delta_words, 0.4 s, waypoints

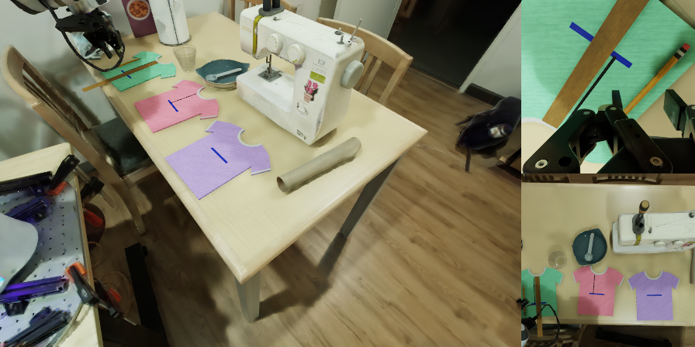R -568 491 986, 12 99 12, -98 9 19, 45. Camera 552, 1 78 62, 100 -1 0

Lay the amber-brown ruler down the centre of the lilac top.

R left 54 down 20 near 124 tipnear 4 cw 29 tipleft 7 open 25
